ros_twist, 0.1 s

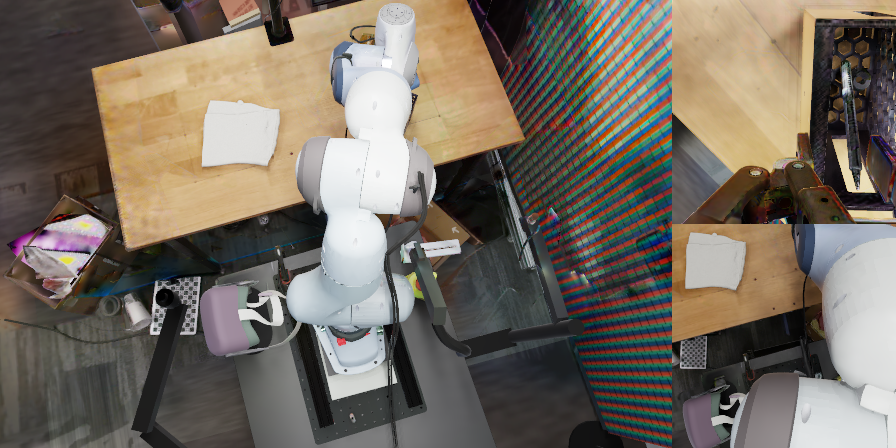R 503 -250 162, -5 -4 -100, 78 -62 -1, 39. Camera -120 58 1422, 25 -6 -97, -26 -97 0

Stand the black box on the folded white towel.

twist: {linear: {x: -0.004, y: 0.004, z: 0.000}, angular: {x: 0.04, y: 0.00, z: -0.01}}
gripper: {position: 0.038}
